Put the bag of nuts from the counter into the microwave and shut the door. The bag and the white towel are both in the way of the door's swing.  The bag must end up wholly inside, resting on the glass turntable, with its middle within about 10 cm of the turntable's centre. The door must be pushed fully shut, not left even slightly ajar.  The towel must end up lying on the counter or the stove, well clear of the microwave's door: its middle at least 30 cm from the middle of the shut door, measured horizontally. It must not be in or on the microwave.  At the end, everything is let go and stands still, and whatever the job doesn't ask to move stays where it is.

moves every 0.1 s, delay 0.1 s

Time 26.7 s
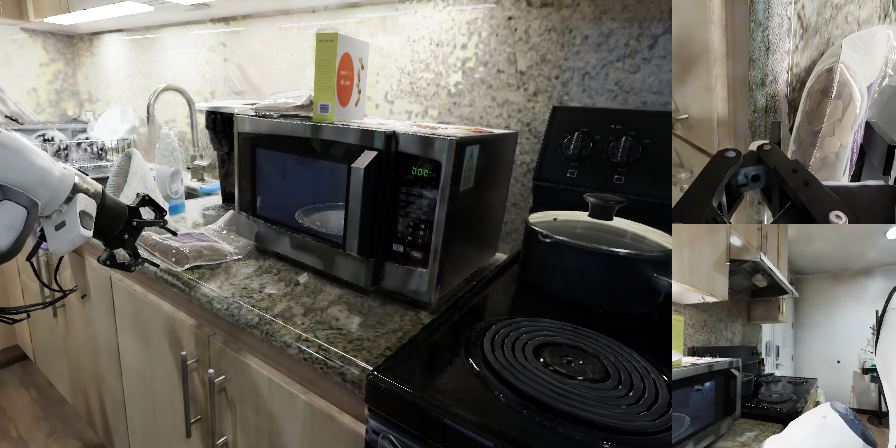C517 R424575438544564563534423554058e362464337

R488480489500493503460
R490486493501496503460
R491491496501498502460
R491492497501498502460
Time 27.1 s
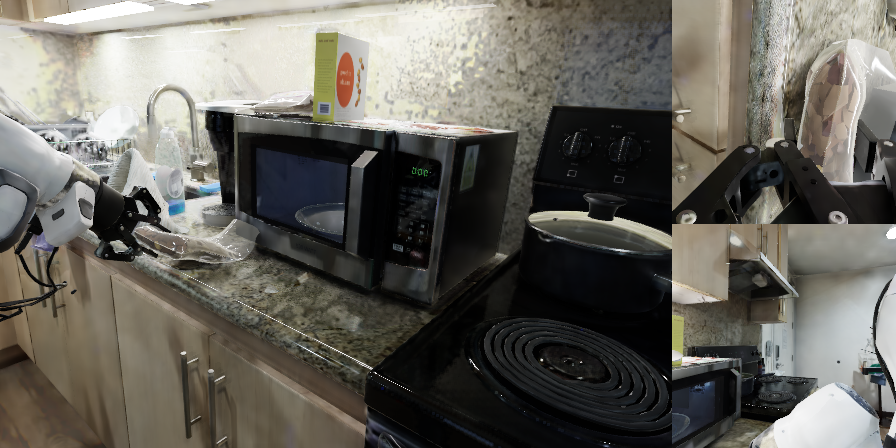C517 R423571435540565564532424557044e366458332

R491492498501498502460
R492492498501498502460
R494493498
R497494498
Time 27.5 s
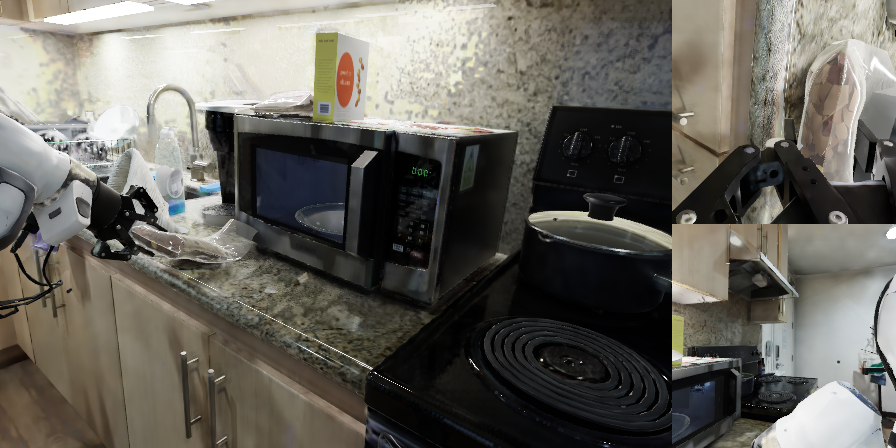C517 R422570435538566565532425557043e367457331

R500496499
hold
hold
R501501502
